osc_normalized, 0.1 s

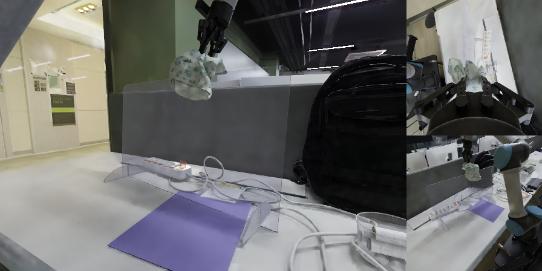R 637 -18 475, -15 30 -94, 96 -20 -21, 35. Camera 14 -324 295, 88 45 -13, 45 -89 1

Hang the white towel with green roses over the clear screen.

[0.000, 0.000, 0.000, 0.000, 0.000, 0.000, 1.00]
